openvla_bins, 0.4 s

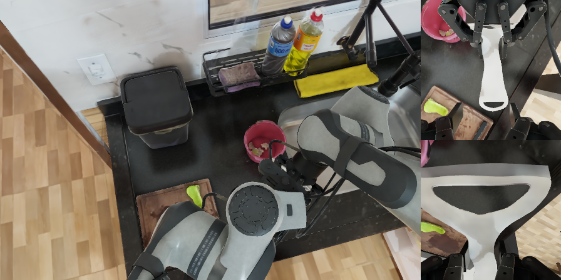R 190 141 856, -36 67 65, 72 64 -26, 40. L 116 174 773, 18 23 96, 70 65 -28, 66. Camera 1033, 0 -39 -92

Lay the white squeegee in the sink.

155 114 150 138 127 109 0 103 126 104 117 118 133 192
